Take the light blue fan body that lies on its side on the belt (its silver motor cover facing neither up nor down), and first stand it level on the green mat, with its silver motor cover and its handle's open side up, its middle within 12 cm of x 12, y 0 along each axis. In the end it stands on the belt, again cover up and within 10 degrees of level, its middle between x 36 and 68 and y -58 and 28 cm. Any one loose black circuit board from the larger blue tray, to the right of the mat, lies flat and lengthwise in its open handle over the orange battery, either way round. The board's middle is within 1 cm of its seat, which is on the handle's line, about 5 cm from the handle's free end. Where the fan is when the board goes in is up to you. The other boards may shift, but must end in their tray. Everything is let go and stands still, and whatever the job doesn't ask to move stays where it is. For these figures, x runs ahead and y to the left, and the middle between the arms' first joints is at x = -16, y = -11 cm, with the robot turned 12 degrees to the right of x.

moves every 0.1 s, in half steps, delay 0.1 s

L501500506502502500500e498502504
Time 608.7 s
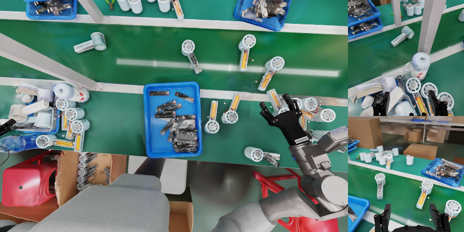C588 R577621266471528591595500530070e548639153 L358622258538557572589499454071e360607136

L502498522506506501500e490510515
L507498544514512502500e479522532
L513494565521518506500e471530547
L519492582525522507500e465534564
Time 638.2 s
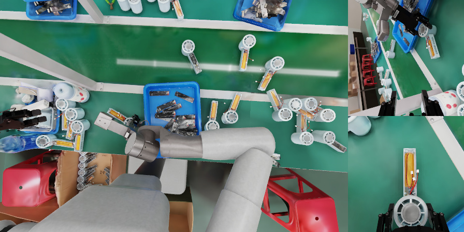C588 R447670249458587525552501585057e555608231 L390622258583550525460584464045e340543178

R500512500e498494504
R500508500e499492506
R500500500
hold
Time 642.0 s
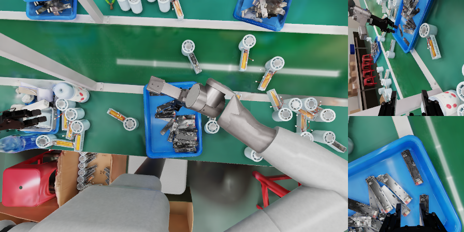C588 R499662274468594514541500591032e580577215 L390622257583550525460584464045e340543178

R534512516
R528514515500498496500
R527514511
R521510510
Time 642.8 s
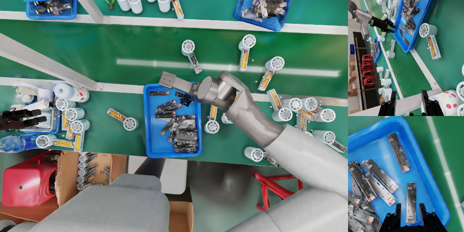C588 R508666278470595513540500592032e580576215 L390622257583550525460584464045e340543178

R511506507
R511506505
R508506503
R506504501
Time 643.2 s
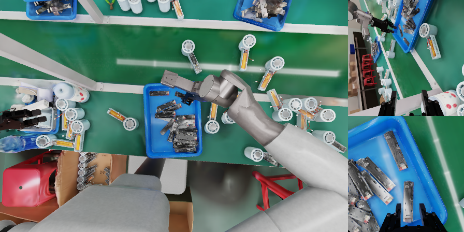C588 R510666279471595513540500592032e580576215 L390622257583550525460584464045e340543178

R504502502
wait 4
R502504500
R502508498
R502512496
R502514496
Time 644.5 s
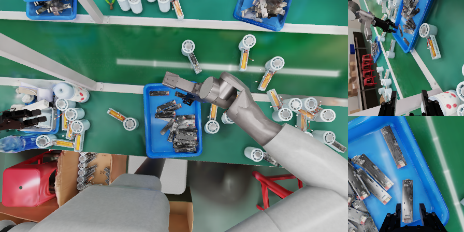C588 R511670279472595513540499591032e580577215 L390622257583550525460584464045e340543178

R499512494500502500500
R500512496
R500512496
R500512498
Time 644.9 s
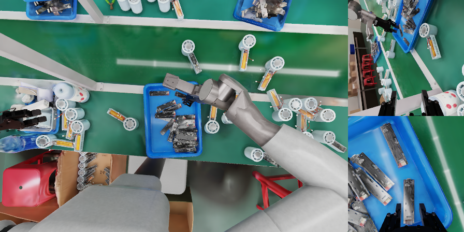C588 R511672278472595513541499591032e580578215 L390622257583550525460584464045e340543178

R500512498
R498512498
R498512498
R500514500
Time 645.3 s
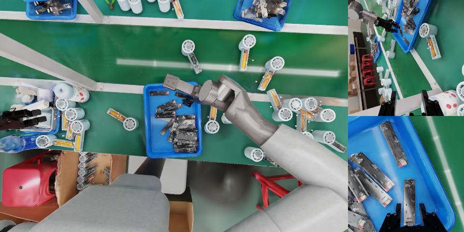C588 R511673278472595513541499591032e580579215 L390622257583550525460584464045e340543178

R500510498
R500510498
R500510500
R500510500
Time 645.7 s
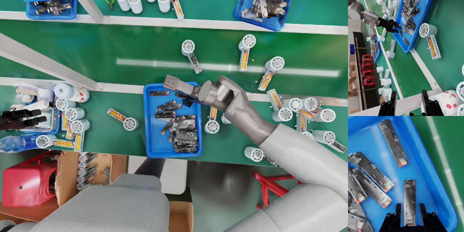C588 R511675278472595513541500591032e580580215 L390622257583550525460584464045e340543178

R500510500
R500512498
R500510498
R500500500
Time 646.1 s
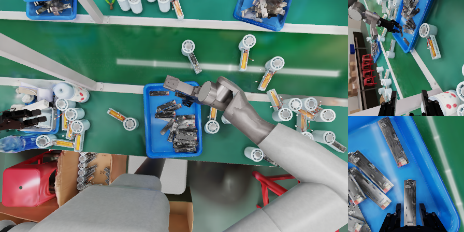C588 R511677278472595513541499591032e580580215 L390622257583550525460584464045e340543178

hold
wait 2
R500502500500500500468
R500504500500500500468
R500502500500500500479
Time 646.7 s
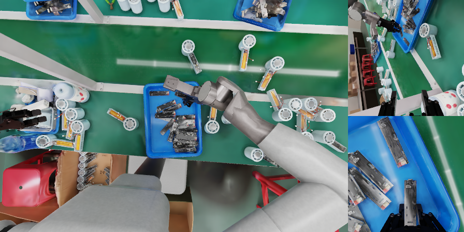C588 R511677278472595513541499591021e580580216 L390622257583550525460584464045e340543178

R500502500500500500479
R500502500500500500479
hold
R500488500
R498476498
R484448498
R468428498
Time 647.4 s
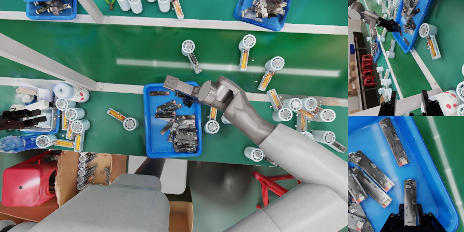C588 R511674277472595513541500591021e580579216 L390622257583550525460584464045e340543178

R447434496502502502490
R437450493
R445466490502500500490
R442482488500502500490
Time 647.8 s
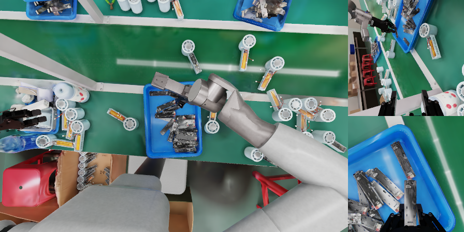C588 R501664276472595514543499590021e578577218 L390622257583550525460584464045e340543178

R432492485
R423496480500500502490
R425498480500502502490
R425500478
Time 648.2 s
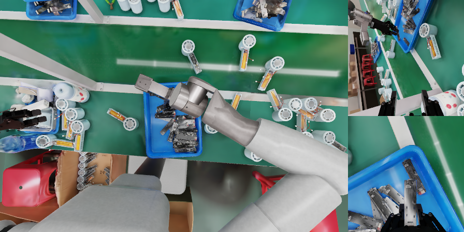C588 R491662274473595515545499589021e574580223 L390622257583550525460584464045e340543178

R423500480498500500490e456508543
R423500480500502500490e453498545
R430498486
R430498484500500500490
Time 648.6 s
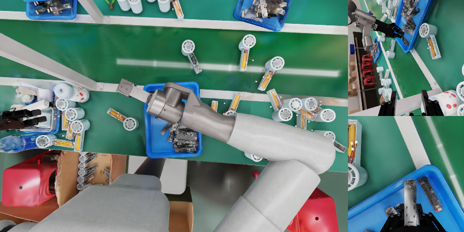C588 R475662270474595515548499588021e565583232 L390622257583550525460584464045e340543178

R428500484498502500490
R426500486e438480541
R426498484500502502490e436470539
R437496491
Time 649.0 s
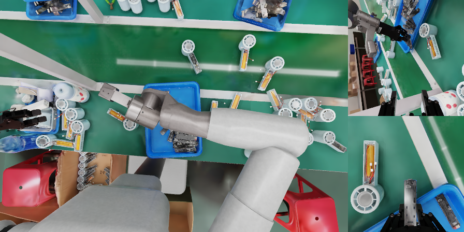C588 R460663266473595514550501587021e554584239 L390622257583550525460584464045e340543178

R443498490502502498490
R455500493
R463498492
R469498495e467476512
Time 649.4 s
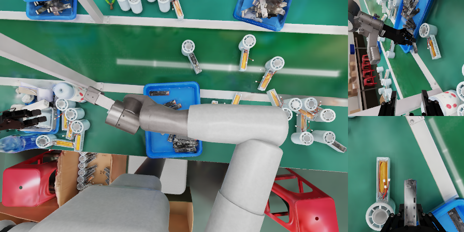C588 R450663265474595516551499586021e543581244 L390622257583550525460584464045e340543178

R473498495500502500490e469474511
R482498500
R484498500
R488498497
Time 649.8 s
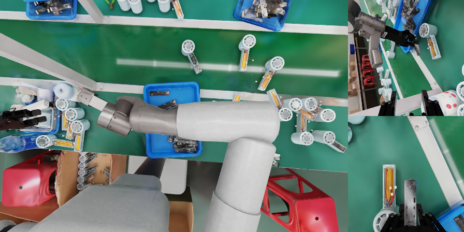C588 R445663263475595516551500586021e538579246 L390622257583550525460584464045e340543178

R488498499
R488498499
R488498499e486486504
R488498497e486486504
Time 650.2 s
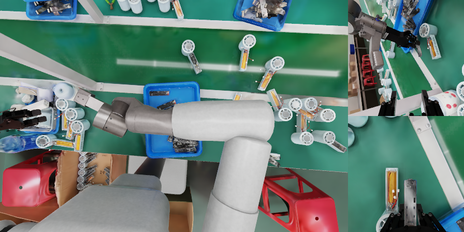C588 R442663263475595516551500586022e536578247 L390622257583550525460584464045e340543178

R494498501
R496498500
hold
hold
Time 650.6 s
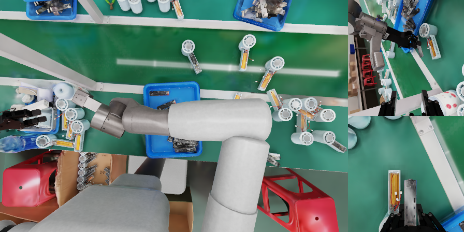C588 R441663263475595516551500586022e534577247 L390622257583550525460584464045e340543178

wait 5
R491500495
R481502490
R464508482
R457510479
R468510479
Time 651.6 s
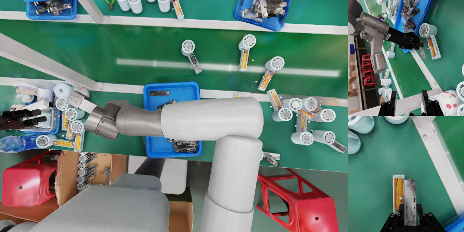C588 R436663261475595517552499586022e530578248 L390622257583550525460584464045e340543178

R480518486e486534500
R487524489e492544499
R489520487
R495516492
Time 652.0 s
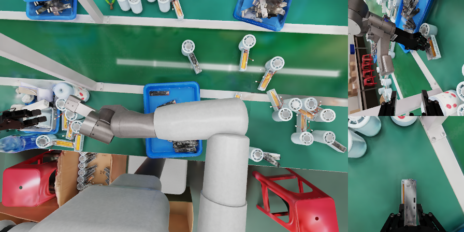C588 R432666259475595516552499586022e526583248 L390622257583550525460584464045e340543178

R500516498
R502518496
R502514496
R500512498495502494490e490518499
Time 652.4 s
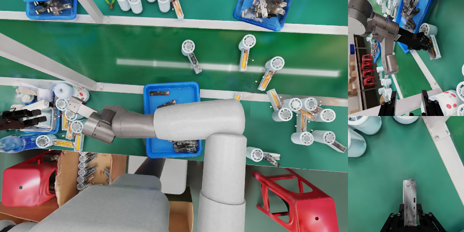C588 R432669258475595516552499586022e526585248 L390622257583550525460584464045e340543178

R498512500493502491490e476514501
R494510497493500491490
R494508499493500489490
R494506503490500485490
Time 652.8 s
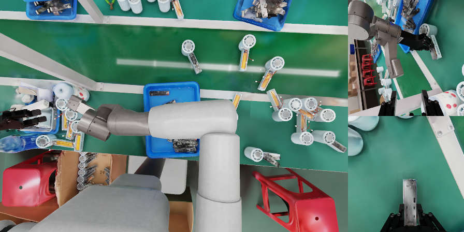C588 R432671258481597512552500585022e522586248 L390622257583550525460584464045e340543178

R496502504495500491490
R498500504
hold
hold
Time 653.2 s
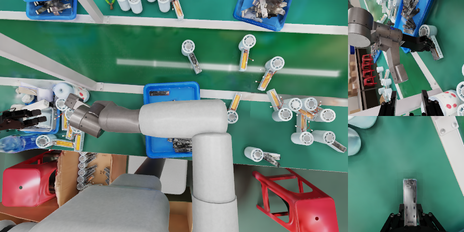C588 R431672258486599509552500585022e517585249 L390622257583550525460584464045e340543178

hold
R500500500500498500540
R500500500500498500540
R500500500500500500540
R500500500500500500523
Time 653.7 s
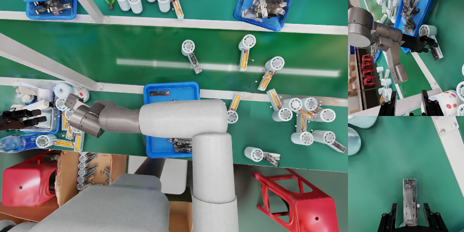C588 R431672258486599509552499585054e517585249 L390622257583550525460584464045e340543178

R500500500500500500509
hold
hold
hold
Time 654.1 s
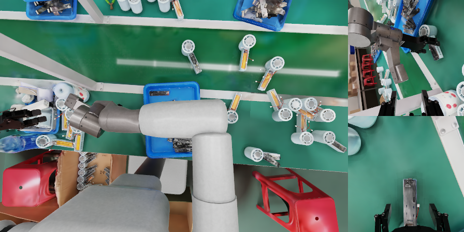C588 R431672258486599509552499585069e518585248 L390622257583550525460584464045e340543178

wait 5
R508498495502500504500
R517498488505500508500
R534498478508500515500
R539498474508498517500
R534500476505498511500
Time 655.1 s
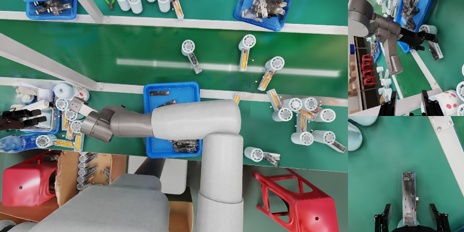C588 R435671257479597514552499585069e526586248 L390622257583550525460584464045e340543178

R526502479505500509500
R524502481505500509500
R524504481503500510500e547522485
R518502484503500508500e539520486
